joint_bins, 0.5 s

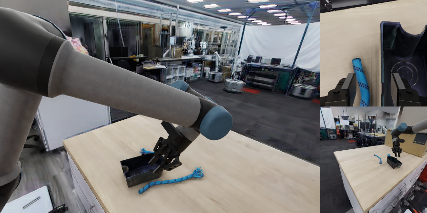R joints -205 -62 84 -71 -90 -191, 489 -82 94, -59 28 -76, 29 95 13, 34. Camera 192 -407 512, 63 67 -39, 74 -67 5

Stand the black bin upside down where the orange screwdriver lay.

130 126 137 121 130 130 102
